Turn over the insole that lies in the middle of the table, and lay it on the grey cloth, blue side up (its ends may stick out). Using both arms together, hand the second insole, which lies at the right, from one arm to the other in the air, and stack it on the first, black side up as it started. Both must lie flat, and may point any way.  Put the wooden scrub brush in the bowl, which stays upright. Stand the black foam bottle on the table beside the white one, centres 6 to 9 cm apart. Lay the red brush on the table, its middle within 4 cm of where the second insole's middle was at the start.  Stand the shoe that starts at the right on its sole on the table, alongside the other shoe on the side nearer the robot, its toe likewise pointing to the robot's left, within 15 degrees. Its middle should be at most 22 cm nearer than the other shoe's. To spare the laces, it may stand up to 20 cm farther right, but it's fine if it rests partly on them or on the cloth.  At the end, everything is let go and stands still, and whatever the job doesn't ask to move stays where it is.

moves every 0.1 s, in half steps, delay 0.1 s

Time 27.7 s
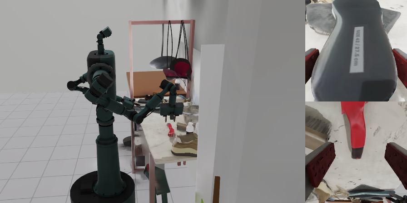C520 R530694680497593538400500490051e475663625 L475709785590542511512500401069e343654757

hold
hold
hold
hold
R501512504498498500500 L500500500500500500518
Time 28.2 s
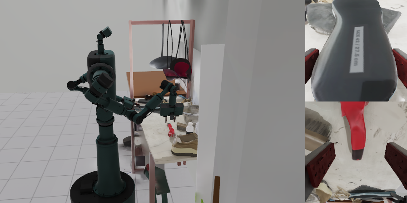C520 R531695679497593538400500491051e474663625 L475709785590542511512500401069e343654757

R501522508 L500500500500500500518
R500534514500496500500 L500500500500500500512
R500544518
R498542518 L492490499
R496536516498498500500 L486482496
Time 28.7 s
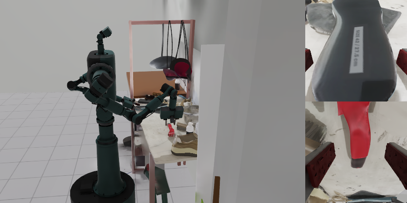C520 R531704683496593537401501489051e473664626 L474708786590542511512500401086e342652757

R498530512 L479468493
R499524510 L473456492
R499512504500500500460 L476446495
R500502500500500500460 L484440498
R500500500500500500465 L492456499
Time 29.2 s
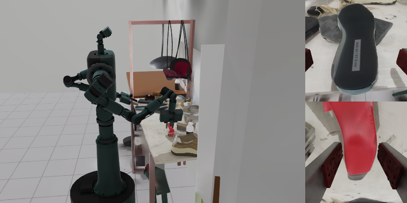C520 R530709685496593536401501488028e472664626 L469695784590542512513500401086e337645756

R500500500500500500473 L498472500
R500500500500500500473 L500486498
R500500500500500500473
hold
hold
